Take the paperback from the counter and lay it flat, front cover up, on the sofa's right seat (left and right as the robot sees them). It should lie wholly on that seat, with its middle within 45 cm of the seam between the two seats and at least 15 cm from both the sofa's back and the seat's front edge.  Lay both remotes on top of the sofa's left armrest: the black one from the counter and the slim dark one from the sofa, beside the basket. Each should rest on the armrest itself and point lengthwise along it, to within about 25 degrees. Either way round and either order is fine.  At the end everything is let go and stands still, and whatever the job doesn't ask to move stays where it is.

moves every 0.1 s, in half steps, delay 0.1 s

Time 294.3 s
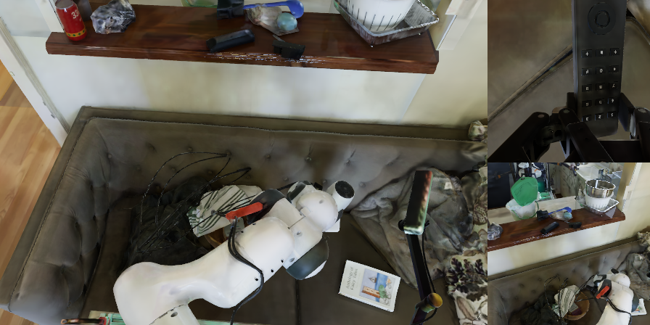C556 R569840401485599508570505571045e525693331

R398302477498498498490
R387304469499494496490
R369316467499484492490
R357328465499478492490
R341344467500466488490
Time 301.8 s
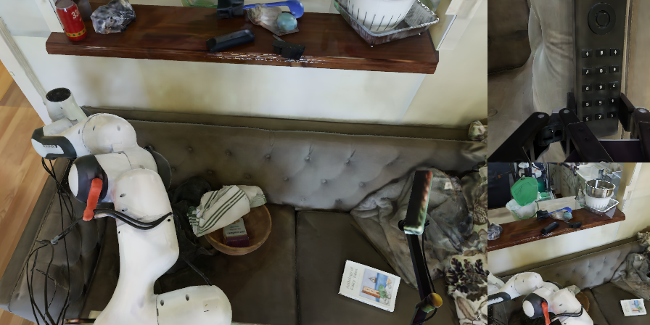C556 R347780440480598501403480512045e434673354

R484496502506500501490
R482496502506498501490
R482496502506498501490
R484498502506500501490
R486498502
R492498501
R496500501
hold
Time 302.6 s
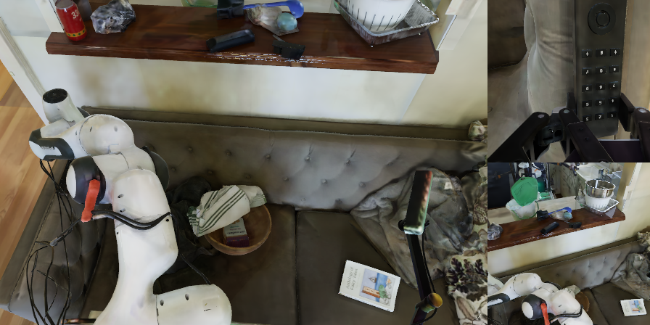C556 R345779440479598503403479510045e432673354

hold
hold
hold
hold
hold
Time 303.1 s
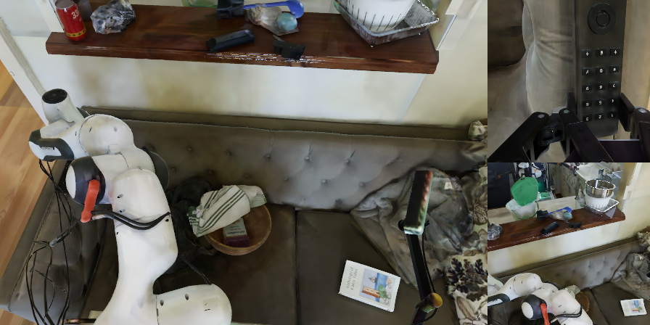C556 R344779440479598504403479511045e432674354

R500500498500500500518
R500500498500498500518
R500500498500498500518
R503500496500498500512
R504498499
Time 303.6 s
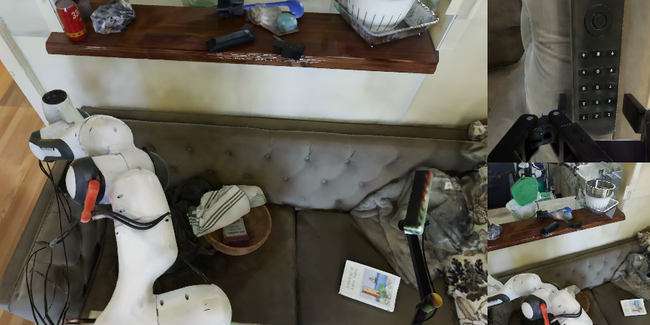C556 R344780440479598504403479511062e432674354

R504496499
R504496499
R504496499
R504496499
R504496499
R504496499
R504496499
R504490499
R502484498
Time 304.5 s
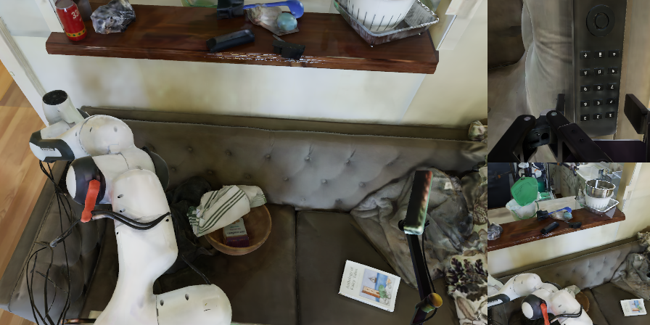C556 R344780440479598504403479511063e432673354

R500468500
R498456500
R506434497500502498500
R513416494
R534394490503508494500
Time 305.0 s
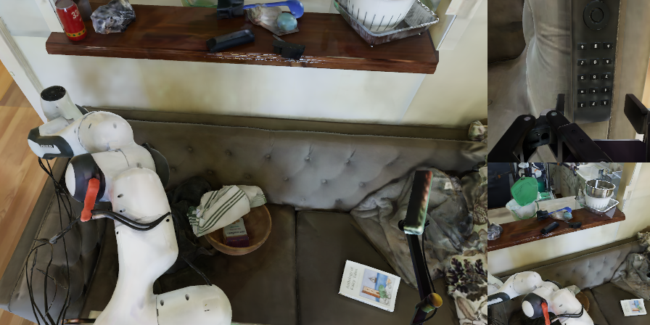C556 R345774442479598506403479510063e434669354

R552380487503512490500
R579366484508518485507
R599358481513522481507
R620354477517524478509
R634352477519528476500
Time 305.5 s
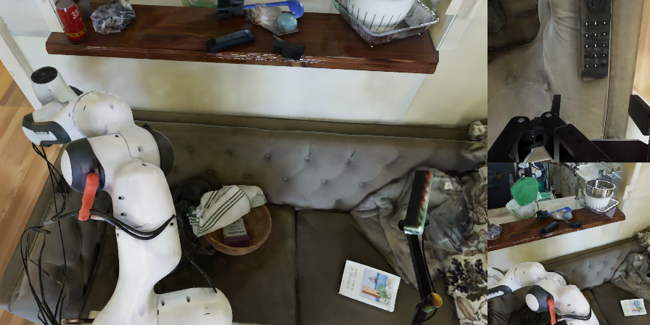C556 R355752443485598514403483515071e440650350

R640350476521528475509
R640348476523530475500
R640350478523530477507
R638350478523530477500
R641358486521530477506
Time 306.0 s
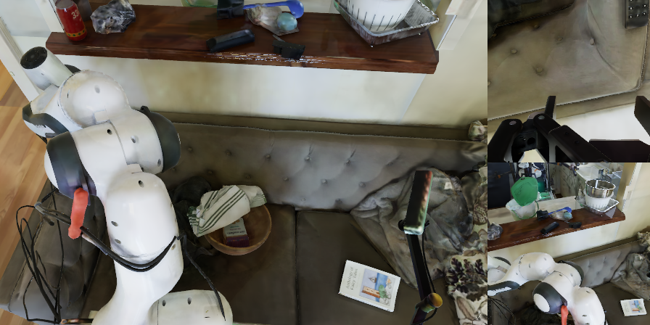C556 R380726444502596529405493529082e448625336

R642364494521530477500
R644378511519532478505
R644390523519532480500
R646404539516534484500
R647414552516534486500
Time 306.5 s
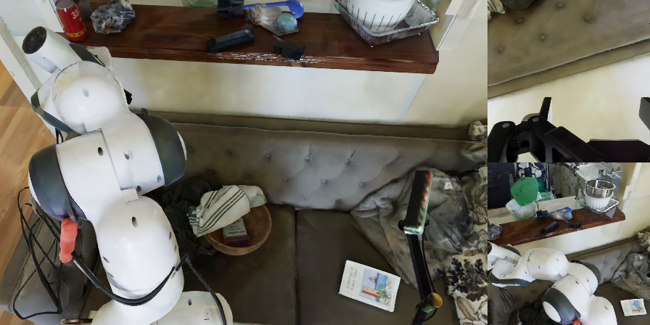C556 R409703447521589540411501546088e453613321

R647422562516534486500
R646424572516534486500
R641422577516534486500
R638420583516534488500
R636422588516536488500
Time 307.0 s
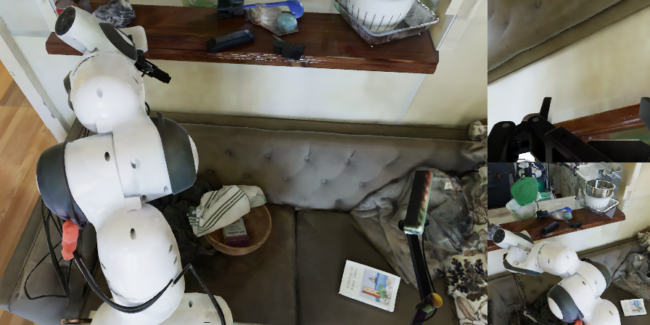C556 R442690457538582543423503563088e458611320

R635426592516536488500
R628436600513534490500
R622446603513530492500
R607462609511526493500
R594474611511522493500e497584602
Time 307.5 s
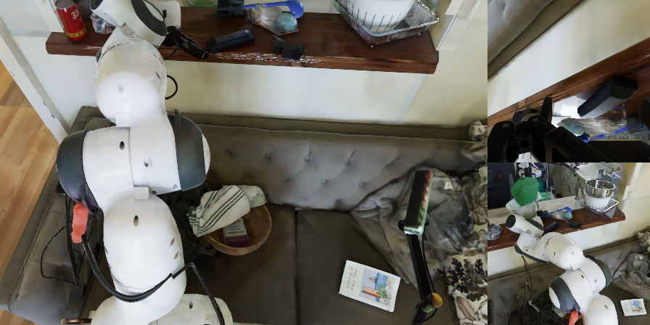C556 R472677470553574541437502578088e461615326

R574494615507518495500e494600610
R557508618504512497500
R531520615500506498500
R517526613
R507528600
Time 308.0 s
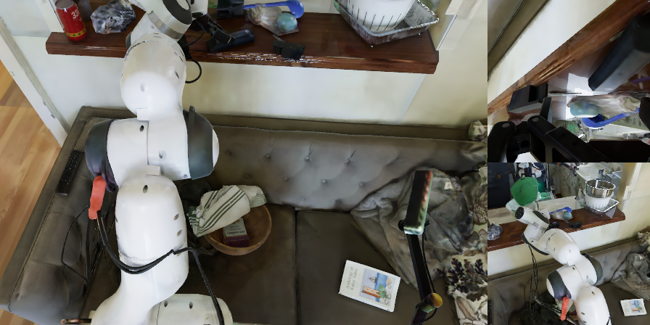C556 R490676486560570540444500583088e463628340

R503526587
R495520568
R491514551
R483508534
R479504523
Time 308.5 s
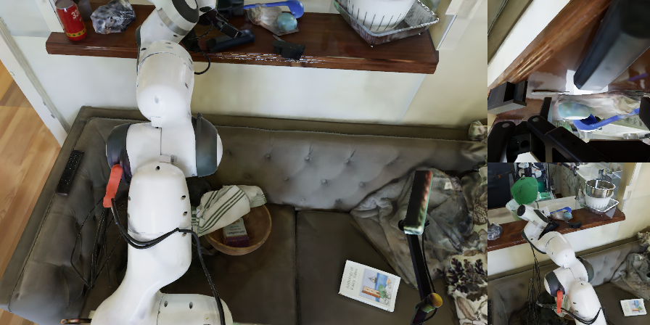C556 R495680498561569539445501583088e463644352

R474502513
R473504509
R471506504497500506500
R473506503497500506500
R477500505
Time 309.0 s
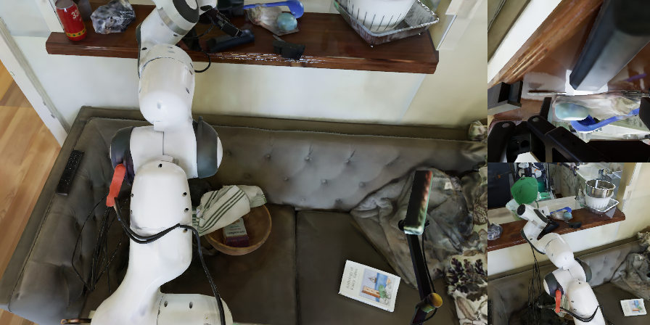C556 R494682499560570538445502583088e463650354

R487484508
R497470508506500503500
R503466506506500501500
R504474503
R504486501
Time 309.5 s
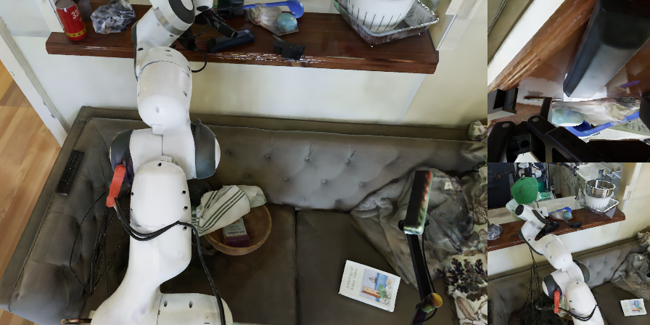C556 R492681500559571539444501583088e461653356

hold
R502504498
R502504498
R502504498
hold
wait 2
